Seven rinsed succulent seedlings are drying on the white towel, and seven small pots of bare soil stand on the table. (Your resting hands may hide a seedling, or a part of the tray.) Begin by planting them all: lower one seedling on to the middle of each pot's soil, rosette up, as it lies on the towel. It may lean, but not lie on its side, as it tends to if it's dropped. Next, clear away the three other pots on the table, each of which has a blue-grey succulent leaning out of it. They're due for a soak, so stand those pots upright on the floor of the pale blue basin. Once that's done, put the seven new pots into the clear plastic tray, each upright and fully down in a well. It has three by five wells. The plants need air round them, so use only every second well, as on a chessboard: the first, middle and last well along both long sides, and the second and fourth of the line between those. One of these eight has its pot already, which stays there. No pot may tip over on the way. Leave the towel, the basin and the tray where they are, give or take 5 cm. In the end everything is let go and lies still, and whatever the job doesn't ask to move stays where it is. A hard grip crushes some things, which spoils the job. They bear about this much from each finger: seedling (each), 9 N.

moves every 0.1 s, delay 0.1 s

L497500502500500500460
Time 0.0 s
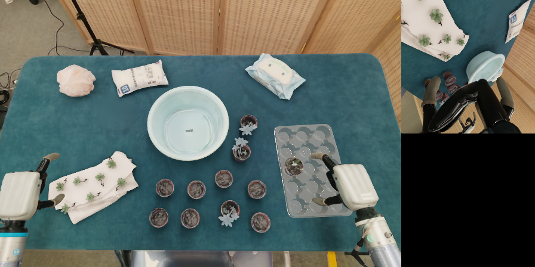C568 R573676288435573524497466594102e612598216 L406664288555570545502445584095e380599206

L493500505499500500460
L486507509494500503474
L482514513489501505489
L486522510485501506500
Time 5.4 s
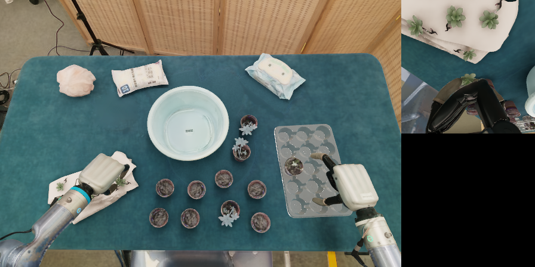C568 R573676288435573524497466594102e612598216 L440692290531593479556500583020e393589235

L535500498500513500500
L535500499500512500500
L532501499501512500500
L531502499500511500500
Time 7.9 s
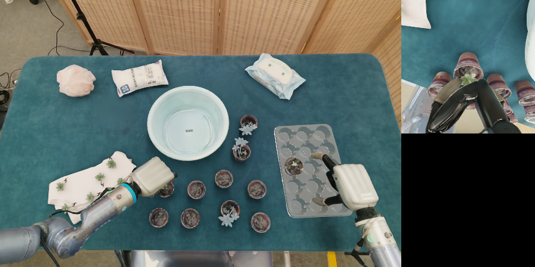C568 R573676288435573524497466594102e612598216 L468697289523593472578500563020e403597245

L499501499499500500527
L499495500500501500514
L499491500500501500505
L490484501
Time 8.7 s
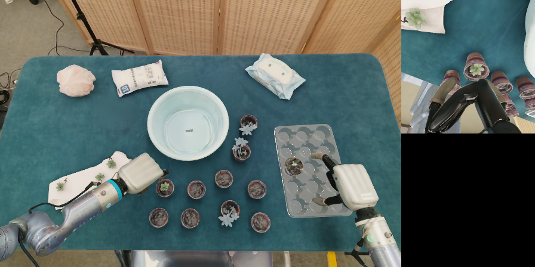C568 R573676288435573524497466594102e612598216 L460691290523593471579499561038e399590242

L462500505505508504500
L464501504505508504500
L469503503504507504500
L475504503503505503500
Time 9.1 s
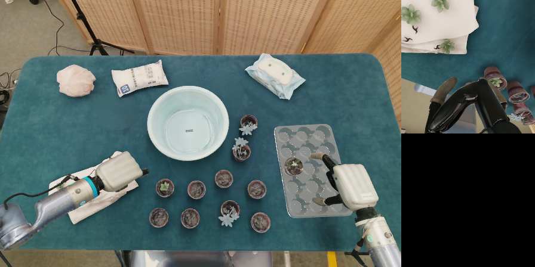C568 R573676288435573524497466594102e612598216 L444691292515596475585500552038e397588240

L480504501503504502500
L488503499502503501500
L492506499
L493508500
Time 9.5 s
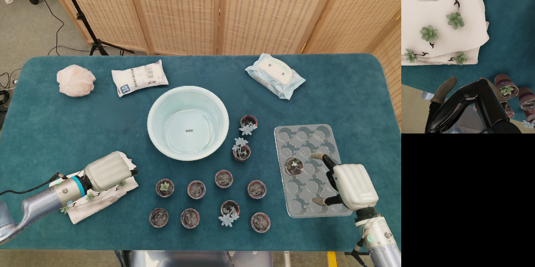C568 R573676288435573524497466594102e612598216 L438692293513597478587500549038e396589240

L492509500
L494507500
L495506499
L495506499
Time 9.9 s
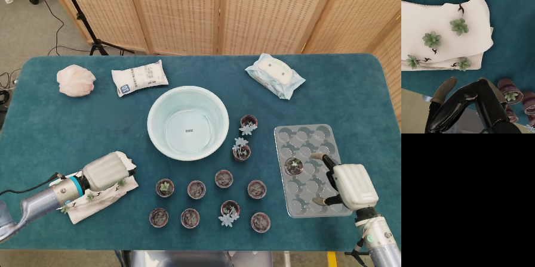C568 R573676288435573524497466594102e612598216 L436695293513597478587500549038e397592240

L494506499
L495505499
L498503499
hold
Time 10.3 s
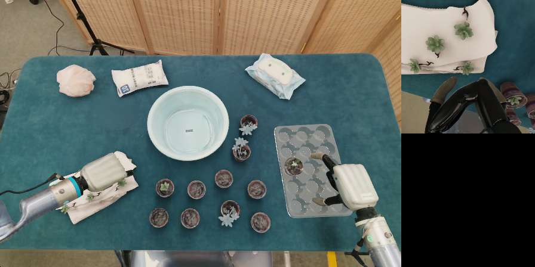C568 R573676288435573524497466594102e612598216 L434697293513597478587500549038e397595240

hold
hold
L499507499
L499514499500501501500
L499519499
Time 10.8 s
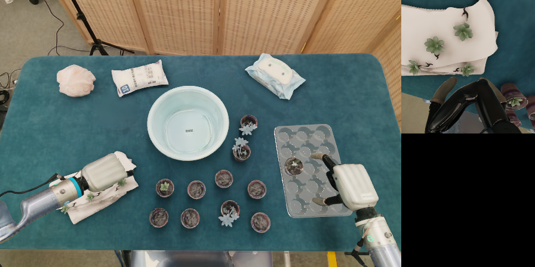C568 R573676288435573524497466594102e612598216 L434699293512597478587500549038e397596240

L500519499
L500514499
L500508499
L499503500500500500477
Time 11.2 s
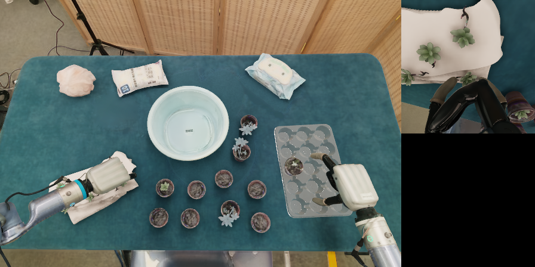C568 R573676288435573524497466594102e612598216 L434705293512597478588501548038e398603240

L499501499500500500477
L500501499500500500490
hold
hold
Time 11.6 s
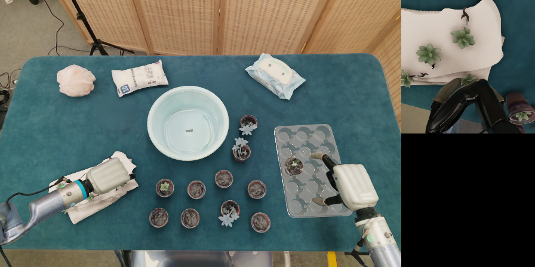C568 R573676288435573524497466594102e612598216 L434706293512597478588501548021e398602239

hold
L500489500
L501478499
L511471493501502500500
L521471485500503500500
L527479480499505499500
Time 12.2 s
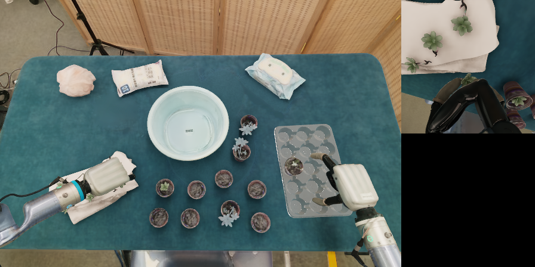C568 R573676288435573524497466594102e612598216 L437697290511597478589501546021e396595239

L526487481500507499500
L516495488500504500500
L517497488500504500500
L522497483500506500500
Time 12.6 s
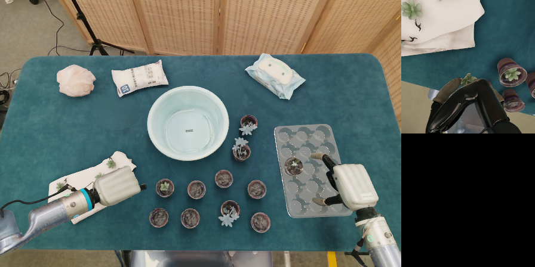C568 R573676288435573524497466594102e612598216 L446693283509597477592501539021e396588239

L528496478499507499500
L527498480499507500500
L524500482500506500500
L521501484500505500500
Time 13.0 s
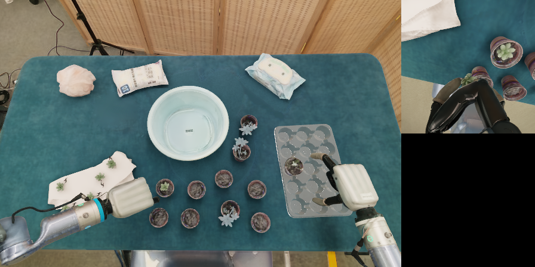C568 R573676288435573524497466594102e612598216 L456692275507597476596501530021e396588240

L517501486499504499500
L510501492
L508504495
L508506495
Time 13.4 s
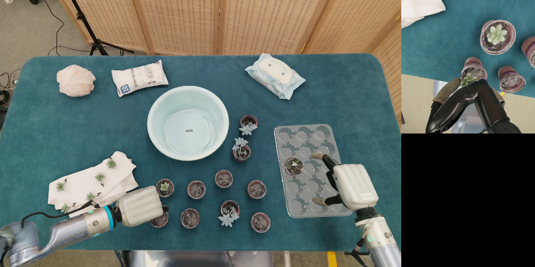C568 R573676288435573524497466594102e612598216 L462693270506597476597500525021e397589240

L507506494
L506505495
L505505496500501500500
L505504496
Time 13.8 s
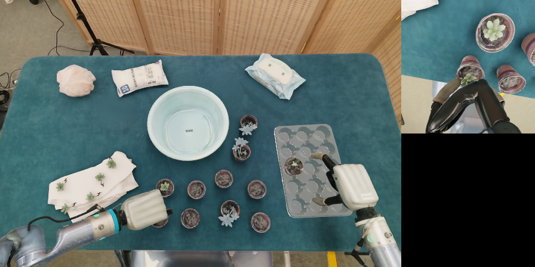C568 R573676288435573524497466594102e612598216 L464695268506597476597500525021e397592240

L505504497
L504504497
L503502498
hold
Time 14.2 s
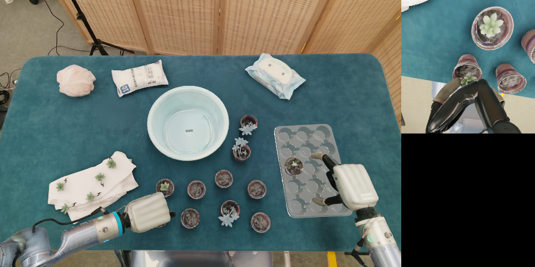C568 R573676288435573524497466594102e612598216 L466697267506597476597500524021e397594240

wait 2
L501504500
L501507500
L500504500500500500527
L499500500500500500527
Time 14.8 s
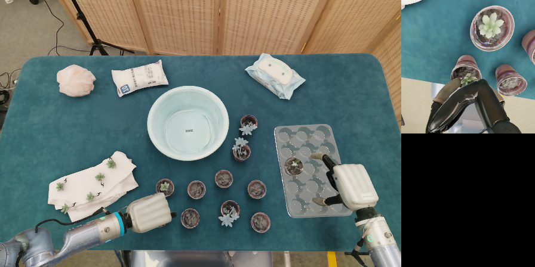C568 R573676288435573524497466594102e612598216 L466698267506597475597500524024e397595240

L496490501500500500513
L492481502500500500505
L480483506500498500500
L470489507500497501500
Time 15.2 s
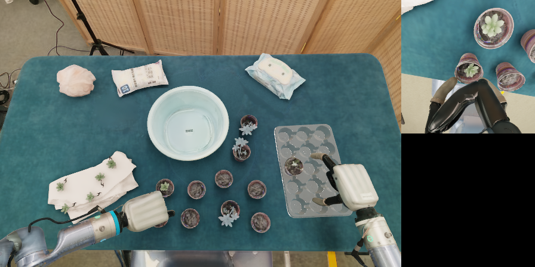C568 R573676288435573524497466594102e612598216 L463693268507596475597499526037e396591239

L464494509501493501500
L464496509501490500500
L465498508500489501500
L465498509500489501500
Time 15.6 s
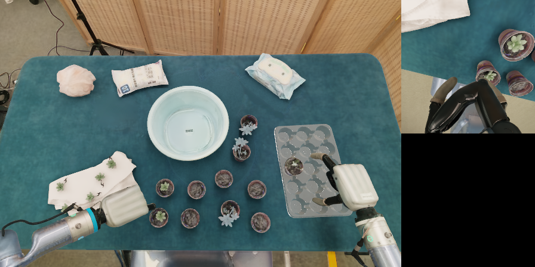C568 R573676288435573524497466594102e612598216 L450691271509597476594500535037e393587235

L465499510500489500500
L465500509500489500500
L465500508501489500500
L465500509501489501500
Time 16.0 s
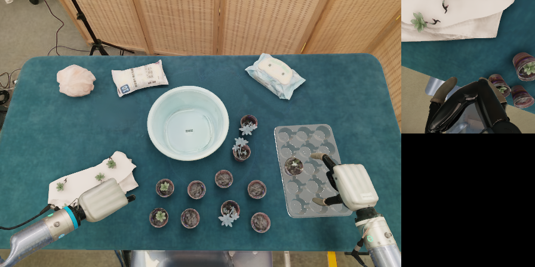C568 R573676288435573524497466594102e612598216 L435691275513597478586500551037e389586230

L465501509500489501500
L467503509500490500500
L469504507500491500500
L475504505500492500500
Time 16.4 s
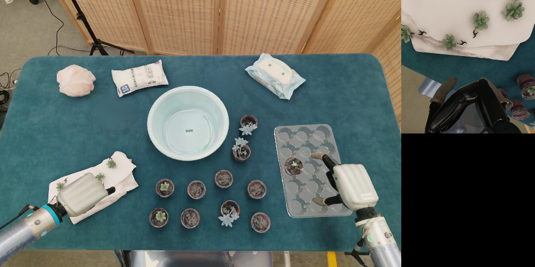C568 R573676288435573524497466594102e612598216 L423692279516597480578500562037e387586228

L480504505500494500500
L488502503500496500500
L491504502
L492506501
